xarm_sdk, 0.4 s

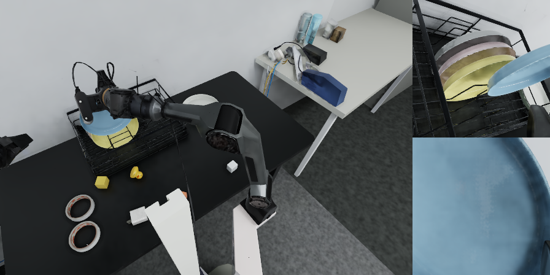R 494 -50 317, 88 3 -47, 47 -14 87, 1. L 425 190 324, 58 -72 -39, -33 -64 69, 23. Camera -146 18 802, 50 -36 -79, -59 -81 0
right.set_servo_cartesian([494.4, -49.9, 317.4, 118.2, -8.1, 87.9])
right.set_gripper_position(12)
left.set_servo_cartesian([424.8, 190.0, 324.5, 119.7, -37.6, 19.5])
left.set_gripper_position(200)

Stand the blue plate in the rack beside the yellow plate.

right.set_servo_cartesian([499.9, -48.8, 291.9, 116.7, -8.6, 86.9])
right.set_gripper_position(0)
left.set_servo_cartesian([424.7, 190.0, 324.6, 119.7, -37.7, 19.5])
left.set_gripper_position(209)
